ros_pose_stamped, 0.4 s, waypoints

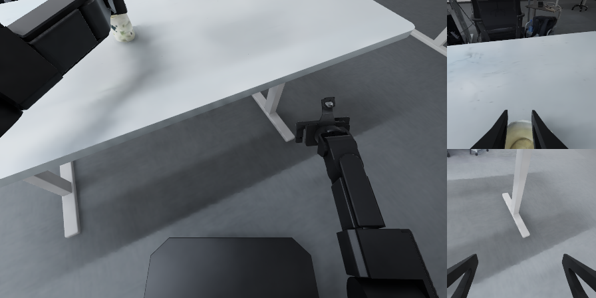R 605 -268 -161, 84 -8 -53, 1 -99 16, 99. L 837 335 89, 90 23 -38, 24 -97 -2, 28. Base. Camera 219 23 353, 49 0 -87, 0 -100 0
right_pose: {position: {x: 0.6049, y: -0.2676, z: -0.1607}, orientation: {x: 0.875, y: 0.042, z: 0.477, w: 0.069}}
right_gripper: {position: 0.0993}
left_pose: {position: {x: 0.8371, y: 0.3345, z: 0.0886}, orientation: {x: -0.825, y: -0.094, z: -0.552, w: 0.074}}
left_gripper: {position: 0.0277}
base: {forward: 0.0000, left: 0.0000, turn_left: 0.000}

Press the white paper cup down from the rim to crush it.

right_pose: {position: {x: 0.6048, y: -0.2678, z: -0.1608}, orientation: {x: 0.875, y: 0.042, z: 0.477, w: 0.069}}
right_gripper: {position: 0.0992}
left_pose: {position: {x: 0.8416, y: 0.3332, z: 0.0827}, orientation: {x: -0.819, y: -0.095, z: -0.562, w: 0.070}}
left_gripper: {position: 0.0282}
